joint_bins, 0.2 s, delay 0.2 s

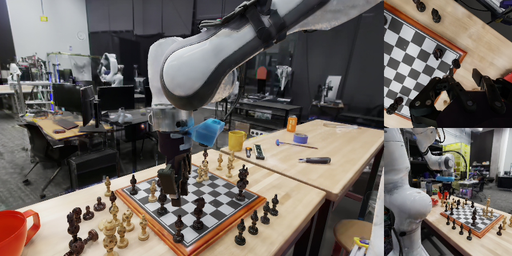R joints 11 -13 16 -139 5 120 -7, 377 195 141, -12 -5 -99, -50 86 2, 43. Camera 50 477 420, 70 -67 -25, -68 -73 4

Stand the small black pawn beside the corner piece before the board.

129 127 127 127 127 128 128 128
